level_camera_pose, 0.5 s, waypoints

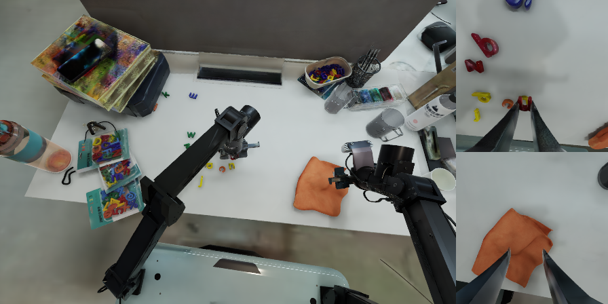R 353 640 174, -4 91 41, 99 -1 11, 50. L 10 697 251, 1 100 0, 100 -1 9, 19. Camera 739, -1 93 36, 100 1 0
R588660294496591541599499511050 L502674313501600500600499509019

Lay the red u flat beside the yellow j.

R588660293497591540599499511050 L492674302500600500600500502000
